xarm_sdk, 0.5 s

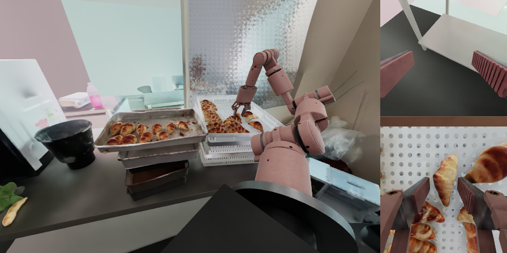R 360 -766 239, 24 -22 -95, -67 -74 0, 43. L 570 467 -173, 73 4 -68, 3 -100 -2, 81. Base. Head -44 29. Camera 37 -34 567, 63 -61 -49, -70 -72 0
right.set_servo_cartesian([360.3, -766.1, 239.3, 179.8, -18.7, -42.3])
right.set_gripper_position(449)
left.set_servo_cartesian([569.7, 467.3, -173.3, -178.7, -47.0, 1.1])
left.set_gripper_position(848)
base.move(0.0, 0.0, 0.0)
head.move(-44.2, 28.6)

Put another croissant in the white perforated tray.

right.set_servo_cartesian([361.1, -766.4, 264.3, 179.8, -19.1, -42.3])
right.set_gripper_position(663)
left.set_servo_cartesian([569.8, 467.3, -173.3, -178.8, -47.0, 1.2])
head.move(-44.1, 28.5)
